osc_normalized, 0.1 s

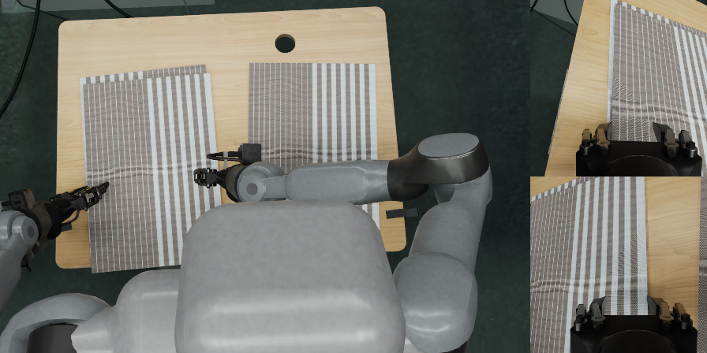R 346 92 31, 28 42 -86, 6 -91 -42, 61. L 329 348 29, 49 -36 -79, 4 -90 43, 60. Camera 38 -21 1502, 20 -1 -98, -5 -100 0

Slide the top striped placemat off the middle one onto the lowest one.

[-0.004, 0.000, 0.004, 0.000, 0.000, 0.000, -0.34, 0.000, 0.000, 0.000, 0.000, 0.000, 0.000, -0.33]
